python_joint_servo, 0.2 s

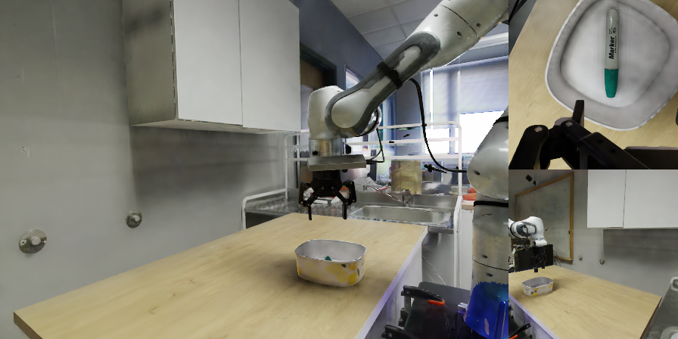R joints -9 -27 17 -156 6 130 60, 372 41 144, 1 -5 -100, 84 54 -1, 84. Camera 51 797 326, 60 -80 -5, -80 -59 -4
arm.servo_j([-0.154, -0.473, 0.299, -2.725, 0.100, 2.275, 1.042])
arm.gripper.move(0.084)

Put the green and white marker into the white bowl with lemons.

arm.servo_j([-0.126, -0.503, 0.274, -2.734, 0.143, 2.238, 1.001])
